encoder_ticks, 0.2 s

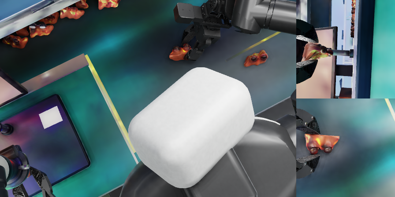R joints -33 -58 57 -111 -29 51 41, 344 -195 16, -1 43 -90, 92 -36 -19, 46. L joints 55 15 9 -91 -152 54 9, 213 394 115, 100 8 -3, -8 100 0, 38. Camera 95 66 1165, 14 -7 -99, -46 -89 0
1672,1384,2698,789,1722,2628,2511,46,2670,2215,2146,1013,314,2667,2152,38

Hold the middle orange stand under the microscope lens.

1672,1384,2698,789,1722,2628,2511,0,2673,2218,2143,1010,318,2665,2148,0
